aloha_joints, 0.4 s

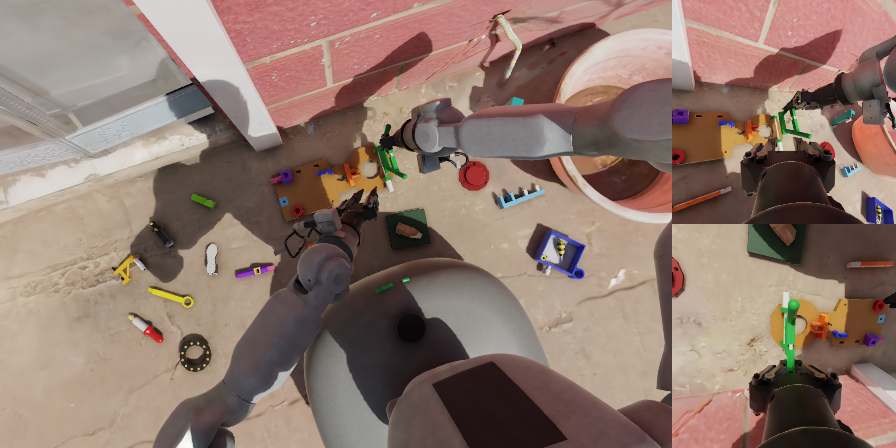R joints 18 67 -102 71 -35 9 -22, 531 -101 99, 25 20 -95, -2 98 20, 12. L joints 46 -53 25 -104 -85 23 -33, 413 -14 190, 46 -49 -74, -19 -87 46, 32. Camera 312 99 1142, 5 -2 -100, -32 -95 0
[0.808, -0.926, 0.430, -1.823, -1.482, 0.405, -0.580, 0.33, 0.310, 1.169, -1.783, 1.240, -0.619, 0.162, -0.376, 0.12]

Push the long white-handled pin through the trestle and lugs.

[0.760, -1.006, 0.475, -1.629, -1.555, 0.409, -0.489, 0.32, 0.310, 1.169, -1.783, 1.240, -0.619, 0.162, -0.376, 0.00]
